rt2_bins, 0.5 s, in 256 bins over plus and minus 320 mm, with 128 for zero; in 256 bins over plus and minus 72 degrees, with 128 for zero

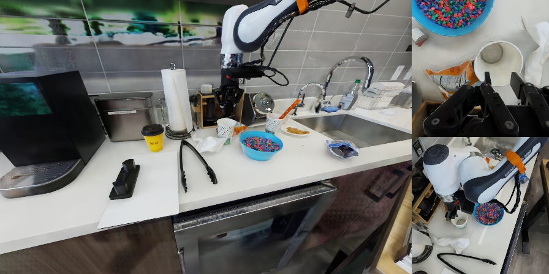R 645 262 165, -1 0 -100, 17 99 0, 36. Camera 186 667 370, 74 -47 -49, -54 -84 0

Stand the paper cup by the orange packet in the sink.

0 128 128 128 128 128 128 154
